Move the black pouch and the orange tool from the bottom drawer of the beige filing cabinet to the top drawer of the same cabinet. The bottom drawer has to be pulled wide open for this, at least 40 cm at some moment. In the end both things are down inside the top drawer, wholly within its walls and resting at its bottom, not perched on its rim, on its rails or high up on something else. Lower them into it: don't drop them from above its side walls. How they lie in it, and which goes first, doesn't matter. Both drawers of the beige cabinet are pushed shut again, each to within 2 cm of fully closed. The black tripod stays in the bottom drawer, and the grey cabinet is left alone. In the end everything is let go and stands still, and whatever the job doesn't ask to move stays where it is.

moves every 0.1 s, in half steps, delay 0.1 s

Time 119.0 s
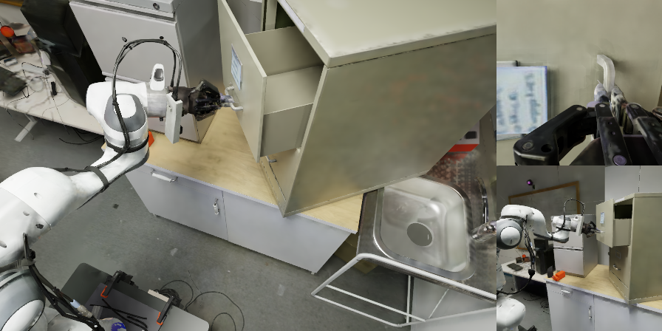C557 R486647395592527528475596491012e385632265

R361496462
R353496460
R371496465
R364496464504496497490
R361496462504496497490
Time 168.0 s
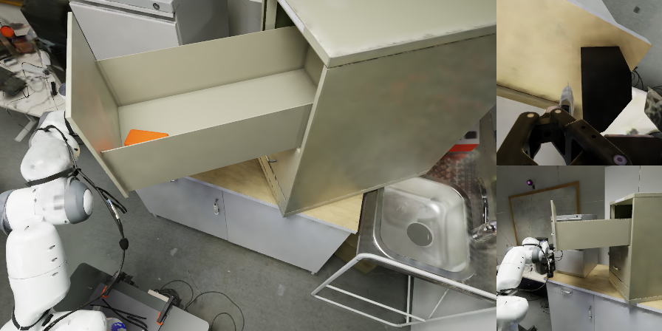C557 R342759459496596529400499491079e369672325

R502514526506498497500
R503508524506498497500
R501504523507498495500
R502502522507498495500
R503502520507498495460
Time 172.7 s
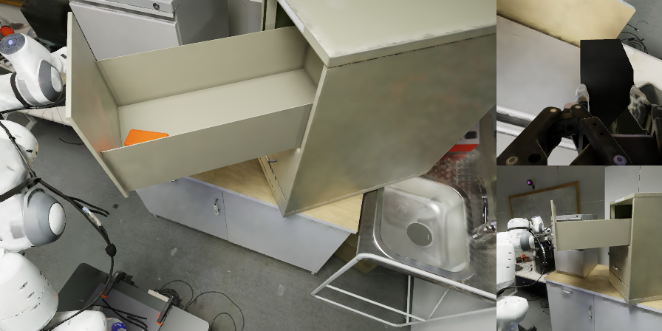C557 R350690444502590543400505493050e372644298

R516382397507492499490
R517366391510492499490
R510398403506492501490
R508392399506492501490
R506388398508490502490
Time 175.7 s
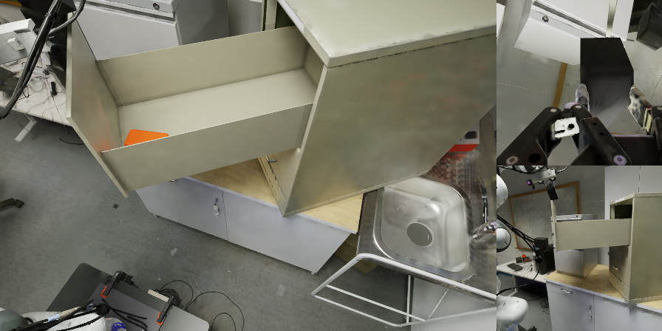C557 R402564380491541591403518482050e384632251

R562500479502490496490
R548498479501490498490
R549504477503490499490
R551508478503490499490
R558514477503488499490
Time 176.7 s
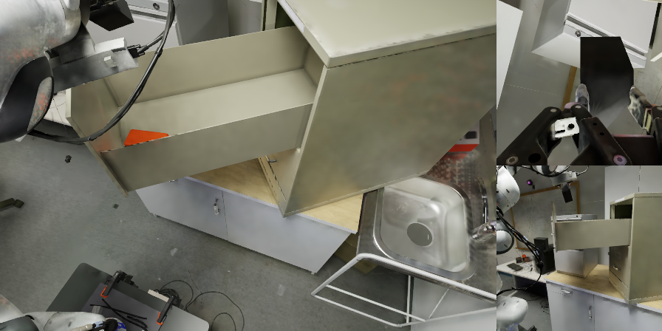C557 R431572379489540591404520480050e388632253

R533542477505486503490
R528548479509484505490
R532558479510484508490
R521546478510484508490
R514552475511484509490
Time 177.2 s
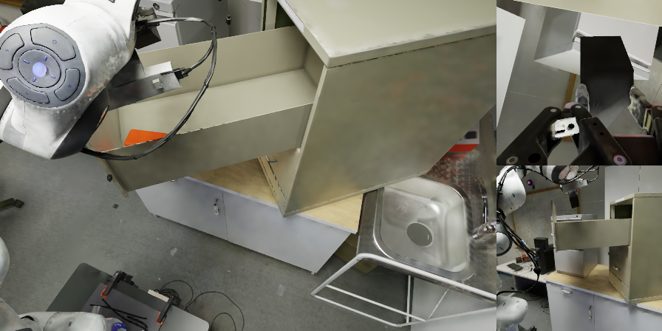C557 R443583379486540590405519476050e390632250

R505558478512484507490
R503568479514482508490
R496556477512484507490
R489562478510482508490
R483566481506482506490
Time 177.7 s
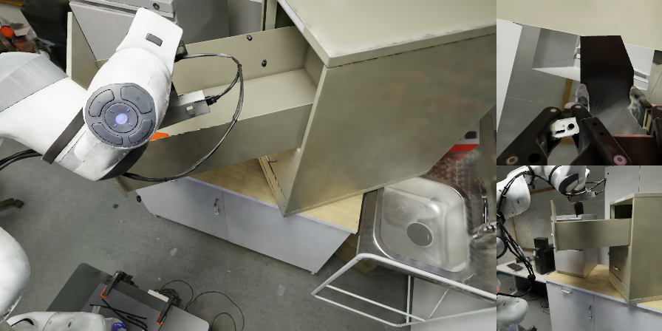C557 R449597379481539590406518473050e391633245

R481574485504482505490
R480558487504484505490
R470558493495484502490
R463562496485484498490
R458560497481484497490
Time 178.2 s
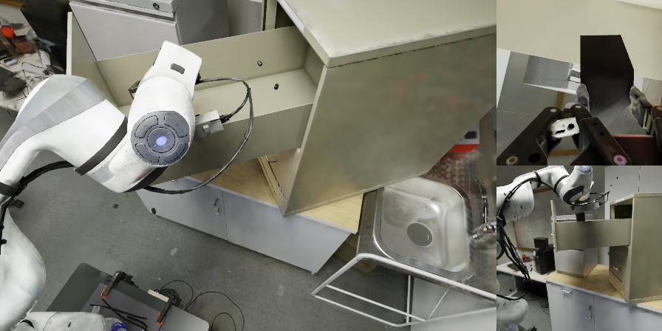C557 R450612380477544587407516467050e391633244

R454560500471484491490
R451558502461486488490
R447546505453488486490
R447532509451490485490
R447524514450492484490
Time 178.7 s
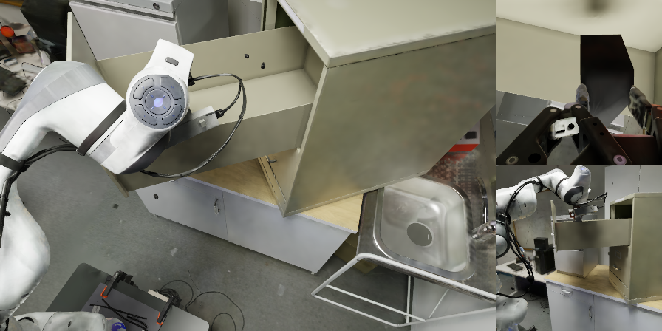C557 R444626382475565571411514456050e391633253

R449522513448494483490
R454526513446496482490
R457530513444498481490
R467538509451498482490
R478542506460500482490
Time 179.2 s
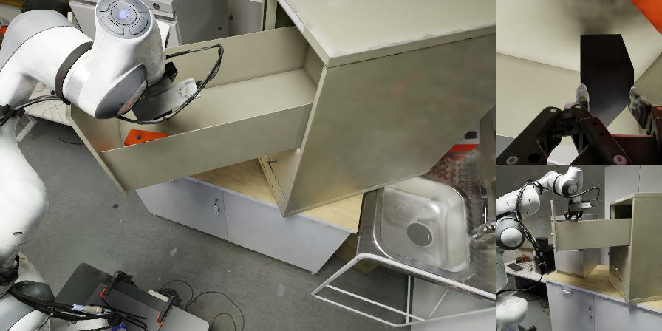C557 R434634387480587545415507448050e390635272

R488540498468500487490
R493522487479500493490
R495510477485502498490
R498504471489502503490
R499504470491502504490
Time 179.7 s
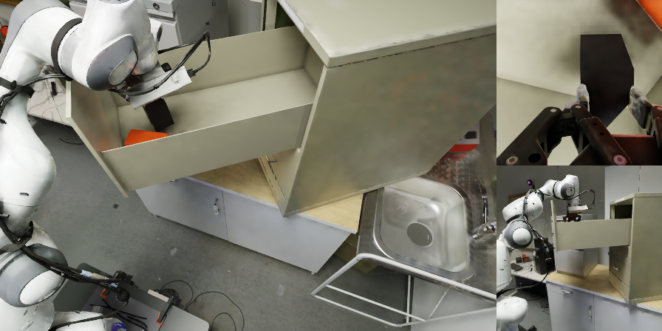C557 R432643390486594530416505446050e390638285

R500504470492502507490
R498502474494502506490
R497502476496500507490
R496502477497500505490
R496506475
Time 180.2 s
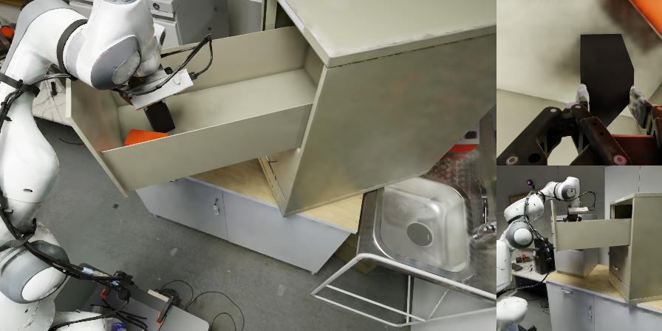C557 R433646390486595527416503447050e390639286

R496504475
R496504475499500506490
R493504476499500506490
R493504476499500506490
R493504476499500506490
R492504477499500506490
R491504479499500506490
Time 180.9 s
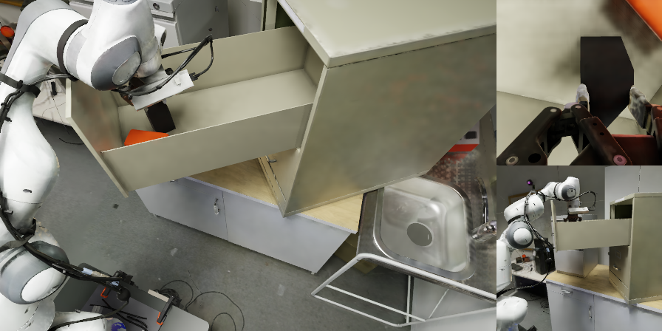C557 R434646388487595527415503447050e390638285

R488502484499498506490
R489502491
R490500497
R494500499
hold
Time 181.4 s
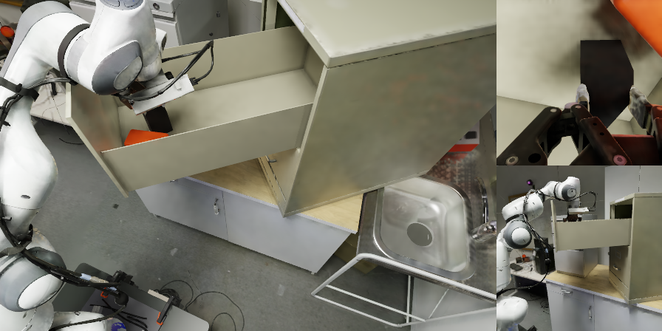C557 R433647386484595527416501446050e390637282

hold
hold
hold
R502500501500500500539
R502500501500500500539
R502500501500500500539
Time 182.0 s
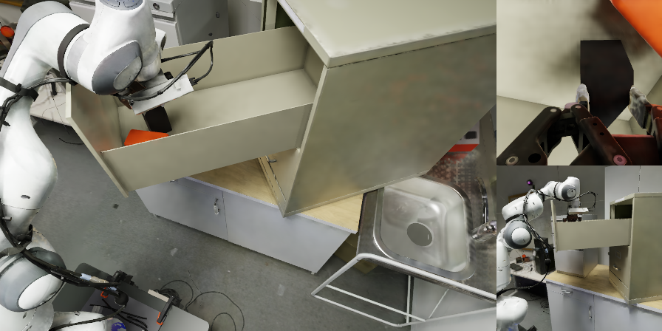C557 R432647386484595526416500446058e390637282

R504498502500502500530
R504496502503502499521
R504494502503502499511
R504494502
R504496502
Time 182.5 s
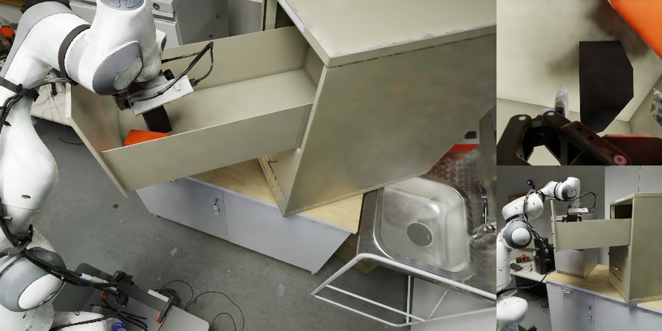C557 R432647386483595526415500447088e390637282

R503494504
R503496504
R503496504
hold
hold
hold
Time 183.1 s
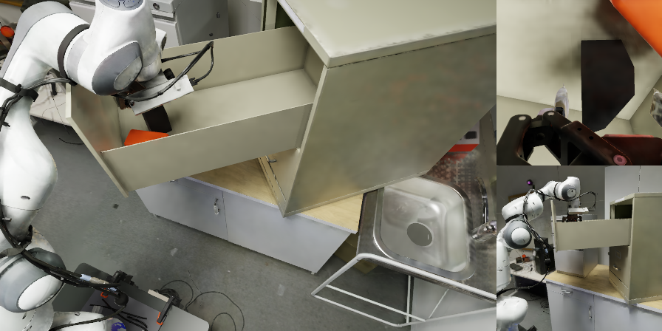C557 R433646386484595527415501447088e390637281

R511464481510498503500
R523424462522498505500
R537394441532498508500
R546378425538498510500
R550372427539500499500
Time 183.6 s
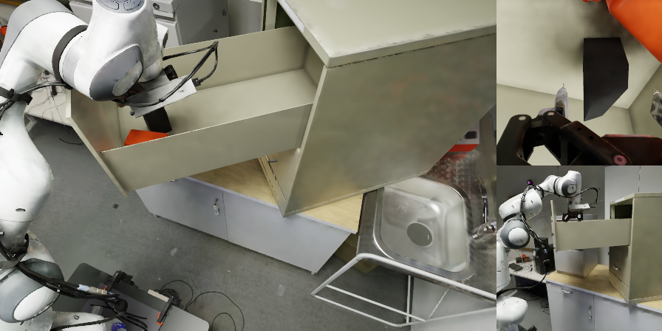C557 R437634380481590539414504449088e391635276

R549374436539502487500
R541382454539506476500
R537392466539508471500
R532404472537508470460
R523414474538506473460
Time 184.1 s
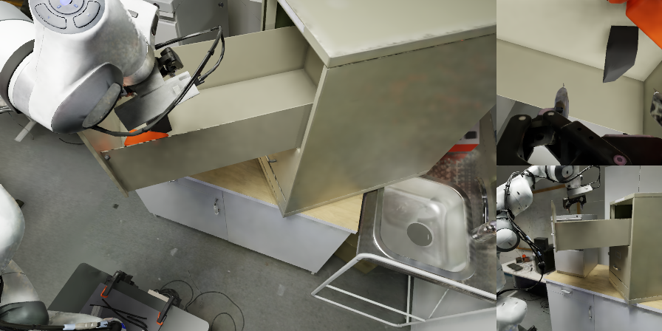C557 R448609370497578563413529460086e390633260

R515416472536508472460
R511416472536510472460
R491408470533514470460
R476402469527516467460
R441408474512520470460
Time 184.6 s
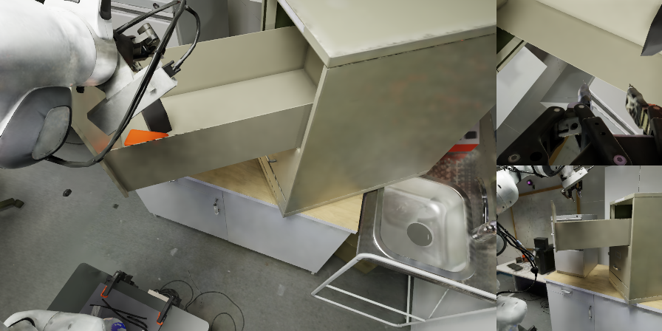C557 R450587365517558580419554478035e386632245

R417418481498522471465
R412440490489522478475
R421458493484522480485
R435472494481522485495
R468486496483518489500
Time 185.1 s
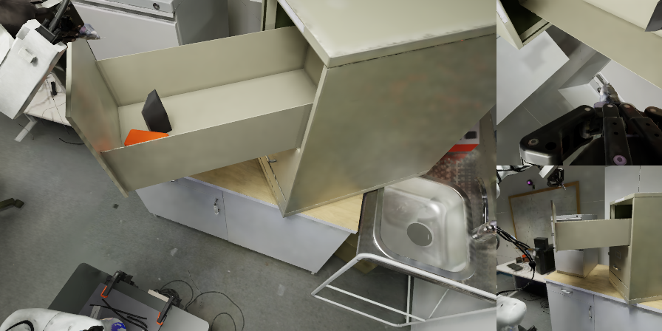C557 R429574361534554576427566486000e380632242

R465492492485516490500
R460500485486516488500
R444502478486516483500
R458504481489512487500
R458520472487512486500
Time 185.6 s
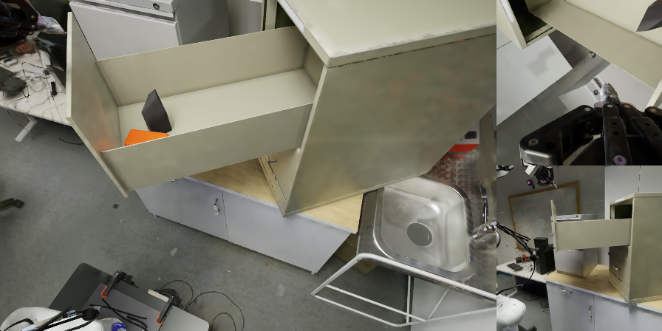C557 R416571359545554571432572487000e376632243

R460538464486512483500
R452554458486514481500
R467550464487512486500
R473566462486512483500
R481578460486514481500
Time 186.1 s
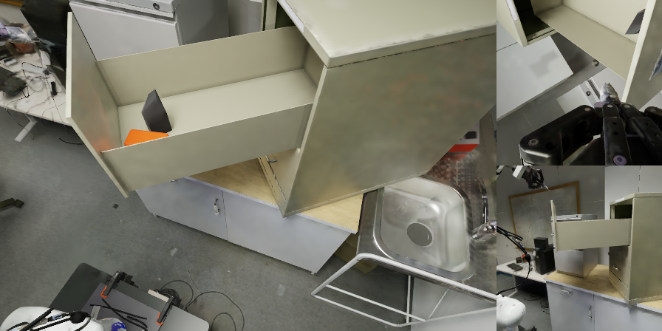C557 R405575355552552567439578487000e371634236

R478590461483514477500
R488574468487512482500
R491576470488512480500
R498582471487512477500
R496592470487512474500
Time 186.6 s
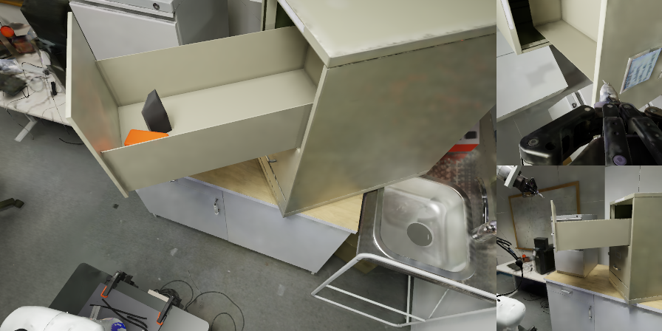C557 R398588349562550560448584483000e367638225

R502574476488510480500
R507578474489510478500
R514582474487510477500
R515588476488512475500
R515572481490510481500
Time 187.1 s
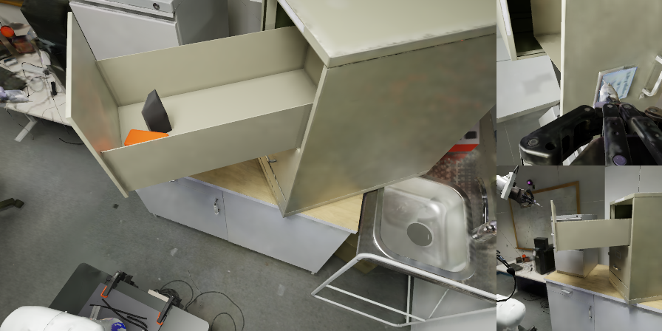C557 R395602346570546554459589479000e364642216

R534554489493508484500
R550534496494506490500
R561524502495506493500
R561518506497506494500
R552514506496504495500
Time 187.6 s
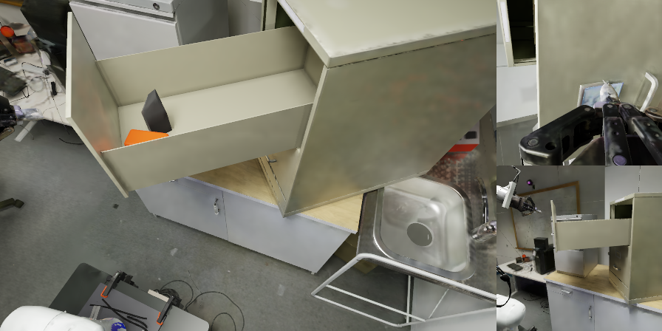C557 R399609345575542551464591478000e362645212

R545508505
R542504503
R542500503
R541500504
R541500504
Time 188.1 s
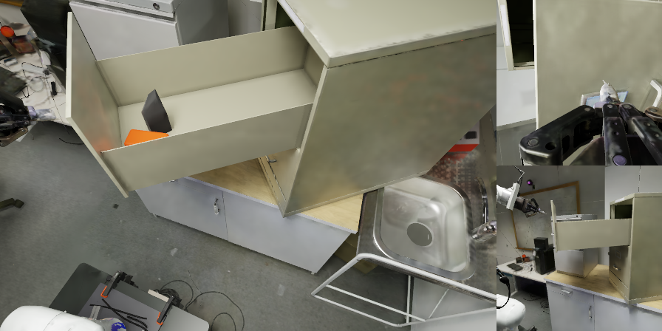C557 R403610346575542551464591478000e363645212

R538500505
R533500502
R529500502
R526500503
R524500502
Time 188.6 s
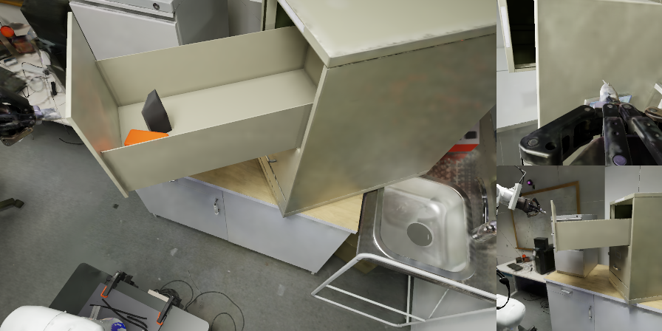C557 R405610347575542551464591479000e363645212

R524500502
R521500503
R514500503
R507500504
hold
